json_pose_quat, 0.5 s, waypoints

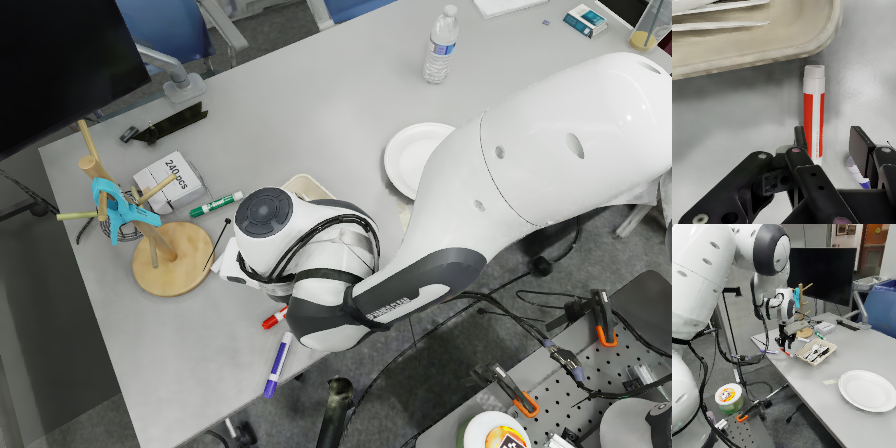R 502 359 46, -2 0 -100, -100 -8 2, 38. Camera 265 411 827, 38 -24 -89, -53 -85 0
{"arm": {"position": [0.502, 0.359, 0.046], "rotation": [0.008, 0.734, -0.680, -0.009], "gripper": 0.038}}

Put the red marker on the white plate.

{"arm": {"position": [0.510, 0.360, 0.016], "rotation": [0.001, 0.740, -0.673, -0.002], "gripper": 0.039}}
